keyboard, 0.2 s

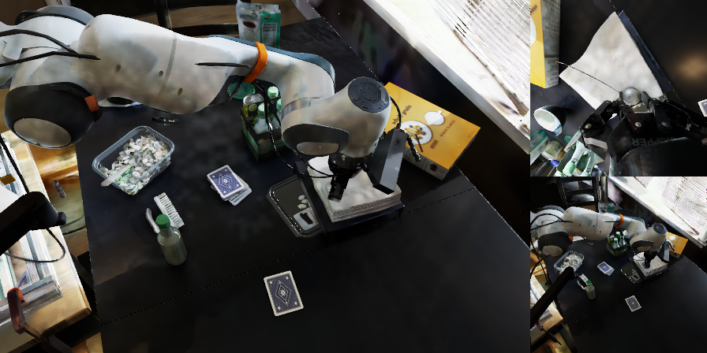R 164 757 553, 1 98 19, -33 18 -92, 46. Camera 844, 0 79 61, 100 1 0

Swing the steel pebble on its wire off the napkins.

-
